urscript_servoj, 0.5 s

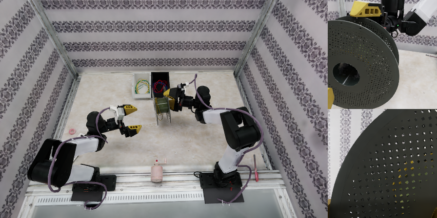R joints 17 98 45 53 -61 84, 346 -44 222, 20 98 -1, 10 -3 -99, 75. L joints -11 75 17 63 61 -6, 244 94 209, 27 -96 2, -96 -27 4, 93. Camera -193 -11 916, 57 -3 -82, -3 -100 1
servoj([0.2888, 1.7145, 0.7847, 0.9319, -1.0685, 1.4621]) # right
rq_move(48) # right
servoj([-0.1984, 1.3155, 0.2906, 1.0954, 1.0640, -0.1026]) # left
rq_move(0) # left

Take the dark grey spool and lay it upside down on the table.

servoj([0.3134, 1.7899, 0.7770, 1.3883, -1.0454, 1.7243]) # right
rq_move(153) # right
servoj([-0.2954, 1.3777, 0.3626, 1.1169, 0.9685, -0.0934]) # left
